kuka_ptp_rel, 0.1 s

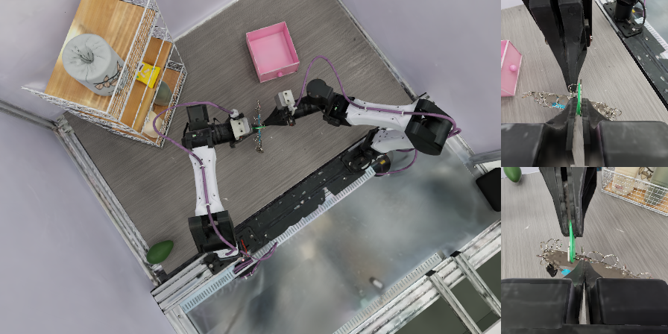R joints 28 76 34 28 -42 -8, 274 -35 163, 32 93 -19, 94 -33 -3, 2. L joints -24 104 83 -52 73 74, 274 11 194, -33 -90 -27, -94 35 -4, 3. Camera 90 154 1181, 9 -6 -99, -58 -81 0

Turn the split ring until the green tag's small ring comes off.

R: PTP_REL {A1 0.10, A2 -0.03, A3 -0.02, A4 0.00, A5 0.10, A6 0.03}
R: GRIP(0.0)
L: PTP_REL {A1 0.22, A2 0.31, A3 0.40, A4 -1.36, A5 0.06, A6 1.32}
L: GRIP(0.0)
